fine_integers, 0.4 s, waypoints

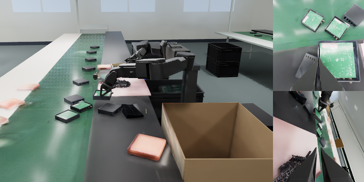R 376 -107 162, 60 72 -34, 57 -9 81, 11. L 547 280 103, 51 -8 -86, -14 -99 1, 2. Camera 475 1723 650, -10 -93 -34, -99 10 0
37628,-10668,16215,14277,20484,17375,1074,54692,27956,10308,29787,-2039,8245,174

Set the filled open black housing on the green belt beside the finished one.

37626,-10661,16211,14254,20487,17368,1013,57282,32341,9691,30415,998,8294,0
